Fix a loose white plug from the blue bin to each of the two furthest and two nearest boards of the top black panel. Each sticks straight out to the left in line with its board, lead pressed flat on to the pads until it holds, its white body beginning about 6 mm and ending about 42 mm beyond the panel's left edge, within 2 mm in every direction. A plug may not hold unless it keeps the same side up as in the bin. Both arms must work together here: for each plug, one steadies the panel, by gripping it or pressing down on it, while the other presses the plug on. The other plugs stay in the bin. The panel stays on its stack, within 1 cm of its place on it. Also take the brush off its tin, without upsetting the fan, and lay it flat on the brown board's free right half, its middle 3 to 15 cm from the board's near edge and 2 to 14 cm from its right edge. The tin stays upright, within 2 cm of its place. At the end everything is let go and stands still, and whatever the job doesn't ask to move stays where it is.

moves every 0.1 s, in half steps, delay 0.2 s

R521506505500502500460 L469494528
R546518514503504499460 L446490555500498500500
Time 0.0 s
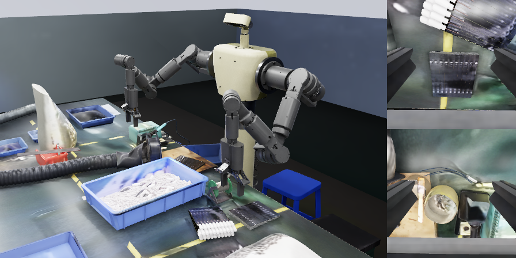C520 R416677752499600499445501584079e438641797 L535681577504600502442500581079e575645588

R566524520504506501460 L425484575501500503500
R578526521504506501480e519524529 L414482585499500504500e438476531
R582528521504506501500e476462593 L410482587e438470528
R581528523504504501505 L411482585501502503500
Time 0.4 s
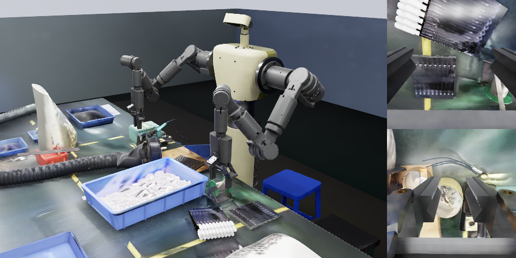C520 R428680752497600498449500586024e438639802 L519677592500600503440498580079e565642594

R579532522504504501500 L409482586499500504500
R584538525506508499500e435278567 L410482587499498504500
R583544517506512499500e459334511 L410480587e442448536
R572548512506512502500e473392472 L409480586499500502500e447440529
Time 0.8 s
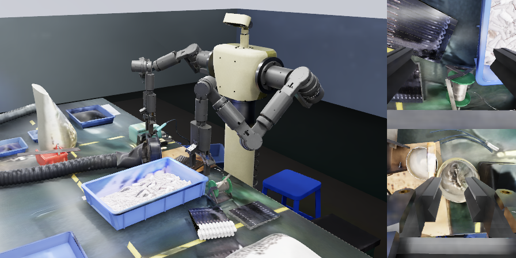C520 R442685753496600500452498588028e429619816 L499673611496600504440495580079e552634602

R549540499505506503500 L410482584498500503500
R533534486 L411482585499500504500
R528528487503502499500 L421482575499500504500
R523524491 L430484564e464432529
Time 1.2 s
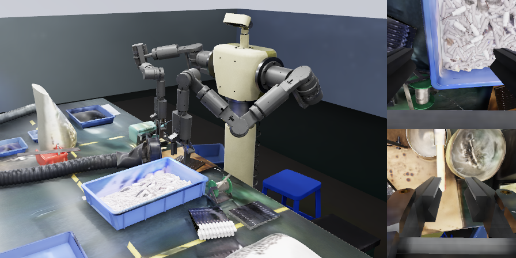C520 R455693751495600502458496591028e425603811 L477668632493600505440492579079e540621612

R511516498e498490484 L448490549497498501500e473436515
R504508505e496478495 L461492536
R499504509 L482498517
R501504506
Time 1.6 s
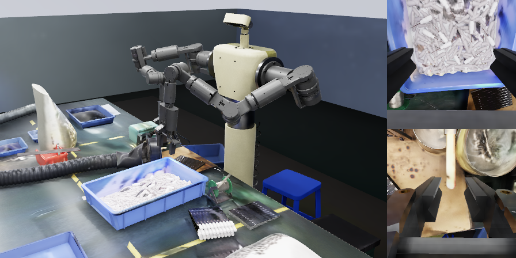C520 R457696751495600503458495591028e424604807 L467666641491600504439491579079e534612618

R503504507 L504504493
R500504507 L504504493
R499502504 L503504495
L504504498
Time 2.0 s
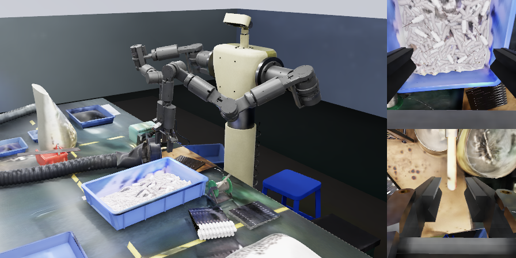C520 R457696750495600503458495591028e424603806 L466665643491599504440491579079e533610620

L504502498e503502492
hold
hold
hold
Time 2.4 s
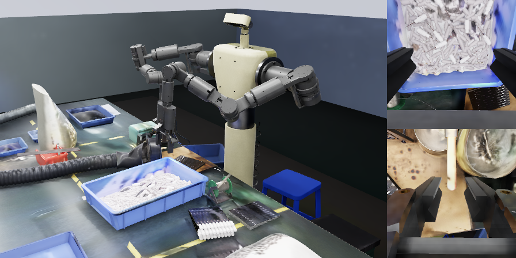C520 R457696750495600503458495591028e424603807 L467666642492600504440492579079e533610619

hold
R507532504 L501512498496528502495
R513562506499496502500 L504524498491556503495
R510562507 L508534496486574500495
R503550502 L508538496484584499494
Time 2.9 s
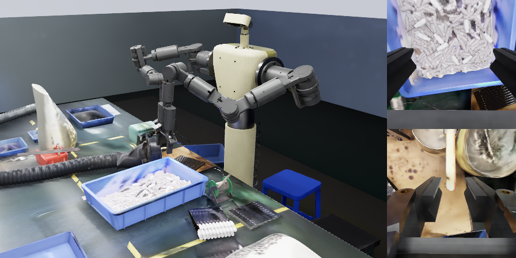C520 R458703751494600503457495590028e425606807 L467669642491600501465496594074e534611618

R500526500501500498495 L508540496482588498494
R503508499501500498495e496486492 L508542496481588497495
R501500498500500500494e494478491 L508542496482586495494
R498498499499500502494 L508542496483588493494
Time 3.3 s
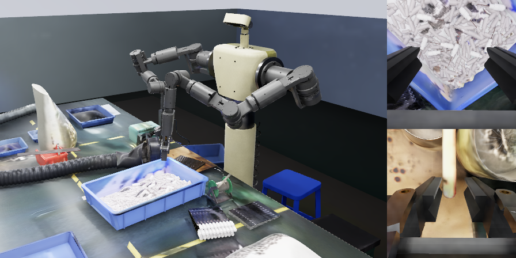C520 R459709752495600503457495590023e425609807 L468676641490599494523508597067e535613616

R500500500500500500495 L508540496482588490495e505534513
R500500500500500500494 L508540496482586488494e507540519
R500500500500500500495 L509542497482586488494
R500500500500500500495e496478492 L509542497483586486495
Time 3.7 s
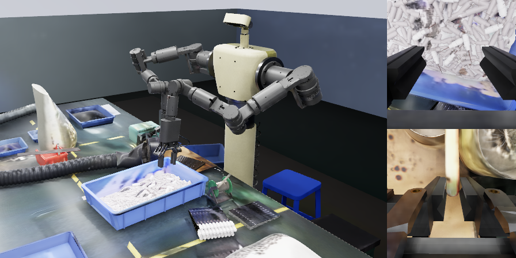C520 R458709752495600503457495590015e425607806 L470685640491599487579516559061e536617616

R500500500500500500495e496476492 L507542497481586485494e505528513
R498498499500500500495 L508544496482586483494e511546527
R500500500500500500495 L509546497484576484495
R500500500500500500507 L507542497486566486495
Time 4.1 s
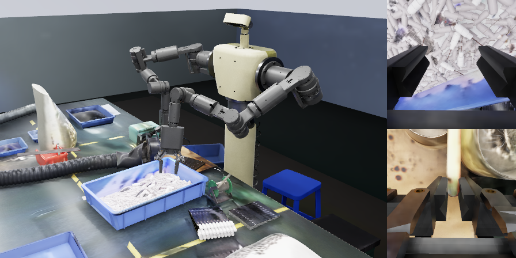C520 R458709752495600503457495590012e424605805 L471694639489597479599509493051e537622618

L504542498489546488500
Re497476491 L503544499493526493500e512534525
Re496478492 L502526501498512496500e509524516
L502510501
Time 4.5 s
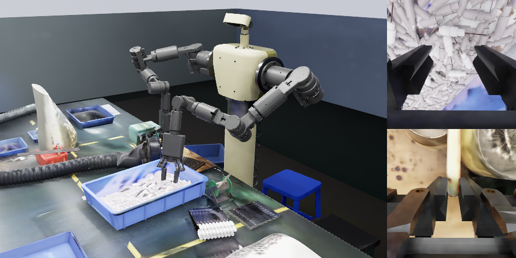C520 R459709752495600503457495590012e424604805 L472703638489596475591499458046e539629622

hold
hold
hold
hold
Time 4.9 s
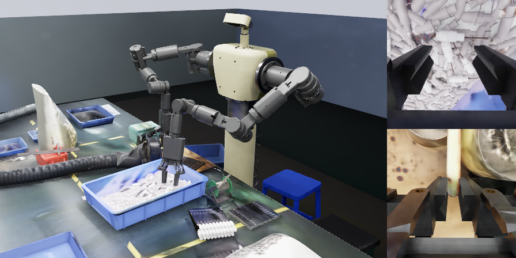C520 R458708751495600503457495590012e424602804 L472704638490596475590499457046e540631624

hold
hold
hold
R523480506 L498506506500506500500
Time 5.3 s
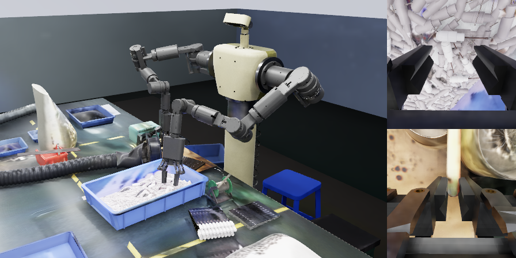C520 R458708752495600503457495590012e424601802 L472704638490596475590499457046e540632624

R544458510500504500500 L496514509500514500500
R568468503501510496500 L498522506500508500500
R585486492502516494500 L499528502e515534527
R591498487502518494500 L500520500e517536533
R589502485502518494500 L503514502
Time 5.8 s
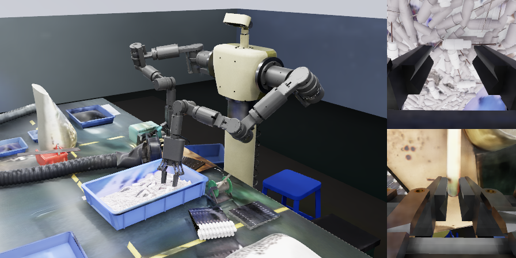C520 R475703751499600504468496595012e425597791 L471709639488596476588499452046e541634626

R571532488503518495500 L501506503500500500495
R554558491502518497500 L500502500500500500495
R533558498501512498500 L501500498500500500494e507514514
R514548500501504498500 L500500500500500500494e508516517
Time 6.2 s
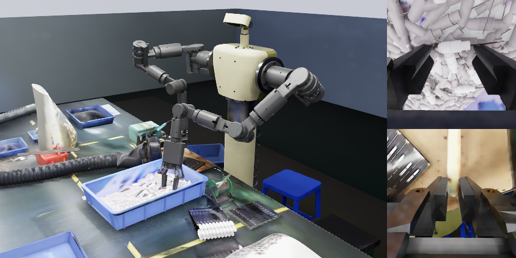C520 R488710749502600506481495598012e427596776 L471710639488596476588499452041e543638629

R504526501 L502502501500500500495
R502506501 L502500501500500500494
L501500498500500500494
L500500500500500500495
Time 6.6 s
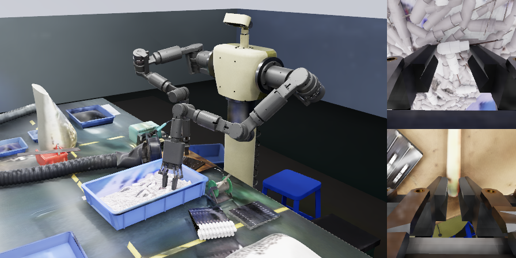C520 R489715749503600506483495598012e428602774 L471710640488596476587499451035e544639630

L500500500500500500495
L500500500500500500507
hold
hold
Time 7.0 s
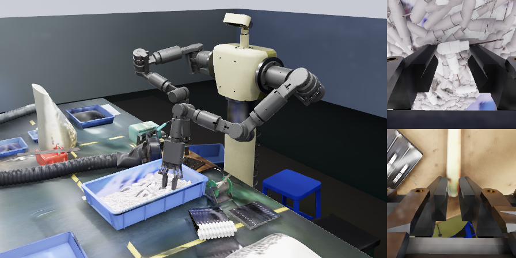C520 R489715749503600506483495598012e428602774 L471710640488596476588499452035e544639630

hold
R500500500500500500516 L504460505502494501500
R500500500500500500516 L508422510503486502500
R500500500500500500513 L518398534513464506500
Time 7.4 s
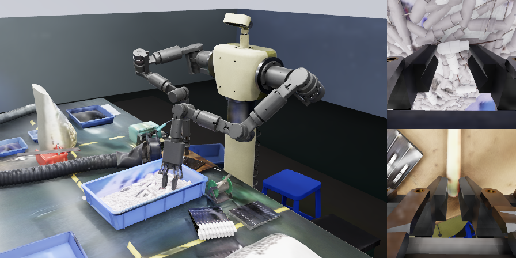C520 R489715749503600506483495598014e428602774 L472707640489596476588499453035e543637630

L531390550519446508500
R501472496498492499500e499466494 L541424561522434507500
R501444491497484498500e495442497 L545460569524424507500
R496450473492454494495 L550484572524422504500
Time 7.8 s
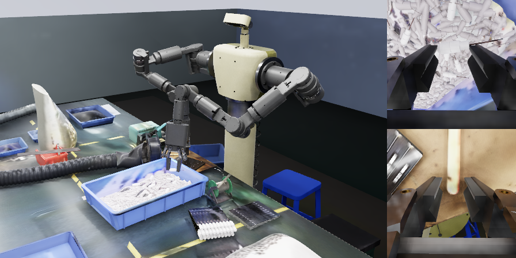C520 R489711749503600506479495598026e428598774 L479686651491599486600509500035e540632628

R496464459488428489495 L550496572523422501500
R495478453483422489494 L550502572522422496500
R497488455482422490494 L547502573522422496500
R497492455481422492495 L547500573519422493500
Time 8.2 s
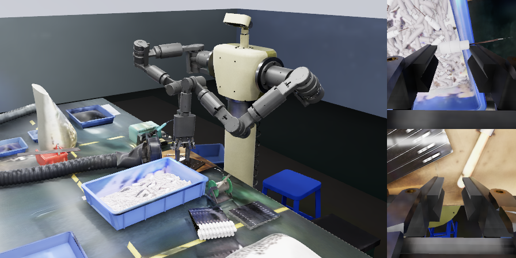C520 R490704741510600499430508571020e427591776 L489685667496600500581503559035e540633629

R498494453481420492494 L550502572519422489500
R497494455479422495495e493510524 L550506572519424486500
R499492456476422496495e492516526 L549514574518422483500
R499494456475422498495 L549526574519422482500
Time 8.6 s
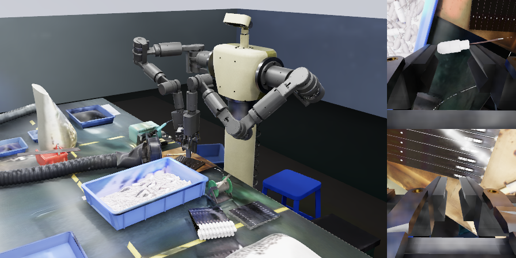C520 R489703732516599493404517523011e426589780 L499685680501599512538489592035e543637631

R499494456474424499495 L549538574519422479500
R500492454473424501496 L549544574518422473500
R499494456471424500500 L551548575519424472500
R498494460473434501500e497528519 L546546567516432472500
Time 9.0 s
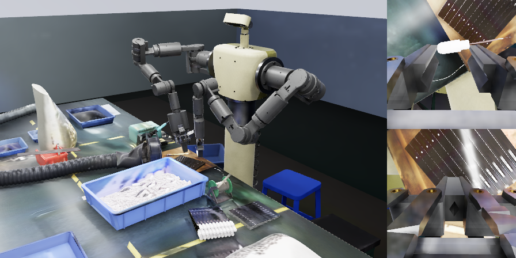C520 R488701722523596485410515459000e425592784 L509692696506596527477475594035e550647636

R499494466476444503500 L544544561512438472500
R501496474481456504507 L529544543503456481500
R500498478484468502500 L519546529496474488500
R501500488493484500500 L508532513497488493500
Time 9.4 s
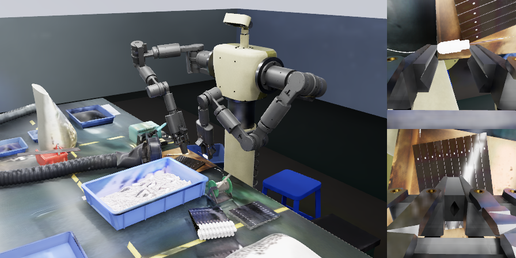C520 R488700715529593479437502422000e425595786 L517702708508592538434476572035e559657642

L503516502498498499500
L500508500
L500506500
hold
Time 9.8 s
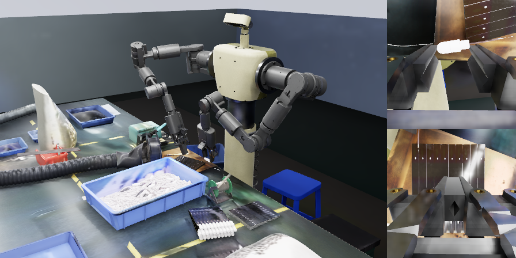C520 R488700713530593478443499418000e424596787 L518706710509593537430479568035e562659644

hold
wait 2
R496528514 L501504503
R490556525 L502506504
R492554519 L502512501
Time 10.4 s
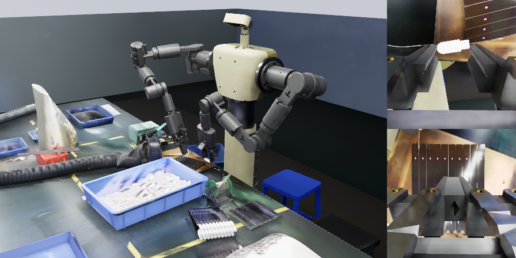C520 R489701713531592477442500418000e424598788 L518706710509593537430479568035e562659644

R499538504 L500518500
R502524501 L500516500
R502516501 L500514500
R500508500 L500508500
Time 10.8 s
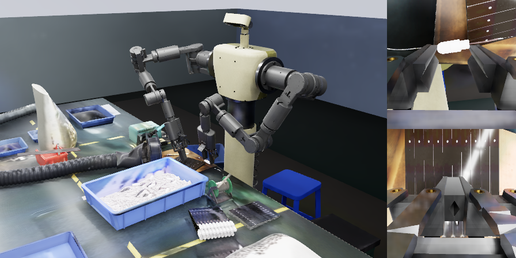C520 R487710716531593478441500419000e425602789 L518709710509593537430479568035e563660644

R500504500
hold
Le506504509
Le506504509
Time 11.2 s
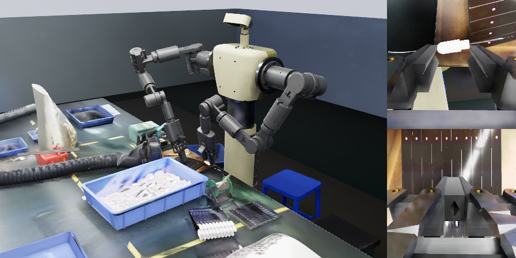C520 R487711716531593478441500419000e425603789 L518710710509593537430479568035e564660644

hold
hold
hold
L498488503
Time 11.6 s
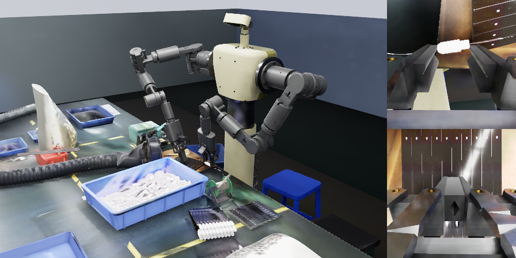C520 R487711716531593478442500419000e425603789 L519711710509593536430480568035e564660645

L498478506
L498490503
L500504500
L500508500
L500506500
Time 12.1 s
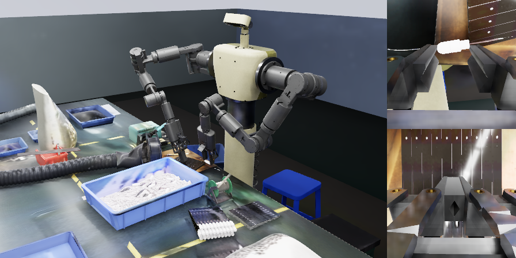C520 R487711716531593478442500419000e425603789 L518709710509593536430480568035e563659645

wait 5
R500502500
hold
hold
hold
R500506500
R500508500
R500506500
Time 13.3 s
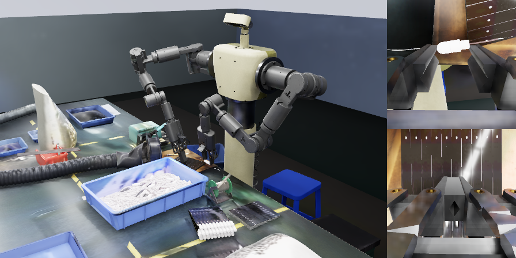C520 R487712716531593478442500419000e425604789 L518709711509593537430479568035e563660645

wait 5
R500500500
hold
hold
hold
L501502498
L501502496
L502502497
L501504498
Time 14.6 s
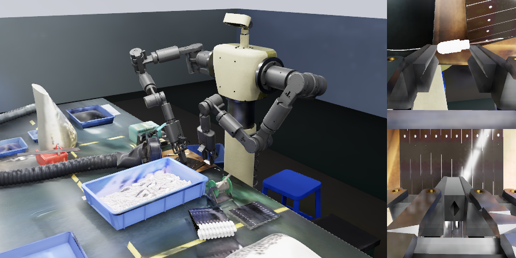C520 R487712716531593478442500419000e425604789 L518710711509593537430480568035e563660645

L500504500
R500500500 L500504500
L500506500
L500506500
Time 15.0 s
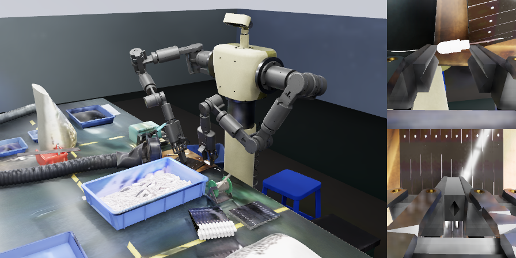C520 R487712716531593478442500419000e425604789 L518710711509593537430479568035e564660645

L500504500
L500504500e509506508
L500506500e509506508
L502506501
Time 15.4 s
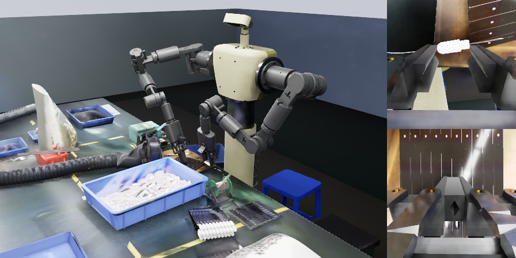C520 R487712716531593478442500419000e425604789 L519712710509593537430479569035e564660645

L499506497
L498504499
L500504500
hold
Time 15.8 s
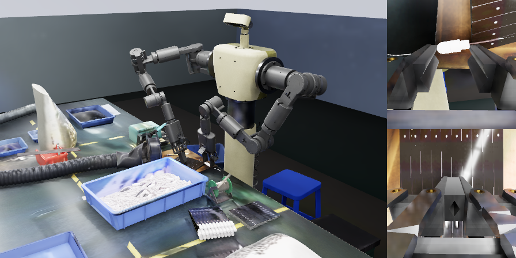C520 R487712716531593478442500419000e425604789 L519712711509593537430479569035e565661646

L498504499
L500504500
L500504500
L500506500
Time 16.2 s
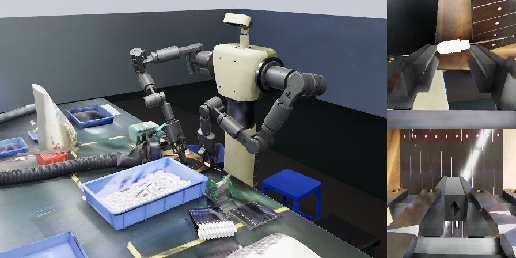C520 R487712716531593478442500419000e425604789 L519713711509593537430479569035e565661646

L500504500
L500500500
hold
hold
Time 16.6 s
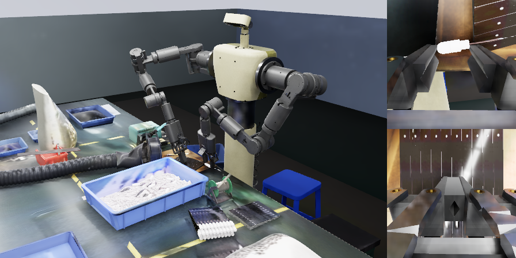C520 R487712716531593478442500419000e425604789 L519714711509592537431479569035e566661645

hold
L498502499
L498502496
L498500496
R500502500 L498500496500498500500
L498502496
hold
L498502499
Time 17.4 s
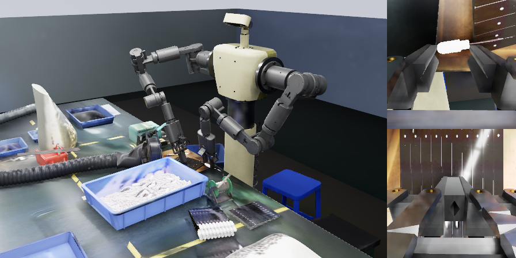C520 R487712716531593478442500419000e425604789 L519714710509592537430479568035e566661645

hold
hold
L500500500
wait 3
L499502497
L498502496
L496502495
L496502495
L496502495
L496502495
L496502495
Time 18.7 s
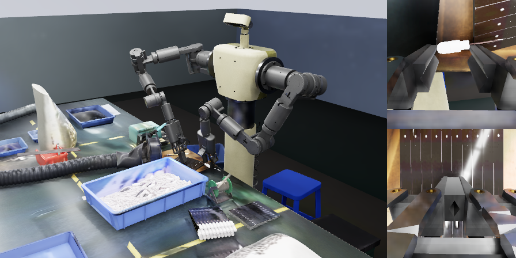C520 R487712716531593478442500419000e425604789 L519714710509592538430479568035e566661645

L498502496
L498502496
L498502496
L498500496
L498500496
L498502496
L497502498
L498502496
L491464484
L486428474496500502500
L468420440491500506500
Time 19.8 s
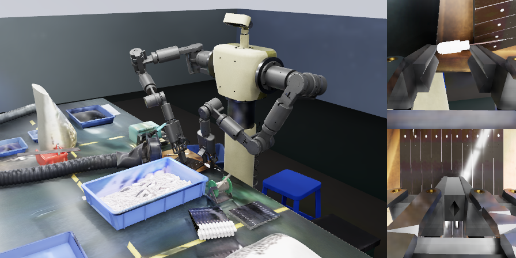C520 R487712715531592477441500419000e425604789 L517710706509593536429481568035e563659643

L452426410487502508500
L444432393484500509500
L444436390484500509500
L443446387483500508500e453442427
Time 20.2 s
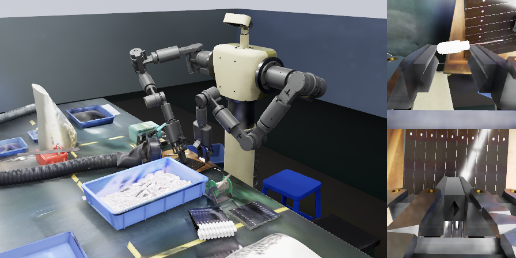C520 R487712715531592477441500419000e425604789 L509696691504596529430482569035e555653638

L442452386483500508500e457438418
R499502502 L439470379482500509500
L438488377482500509500
L440512378483500508500
